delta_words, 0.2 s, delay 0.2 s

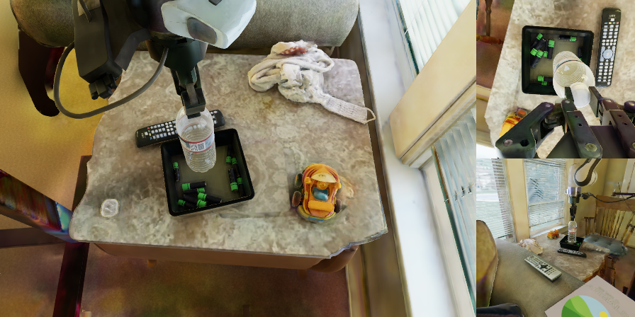R -77 385 293, -3 100 0, -31 0 95, 27. Camera 623, -1 89 46, 100 1 0

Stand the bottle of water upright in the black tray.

R right 12 down 29 away 1 tipright 1 close 26
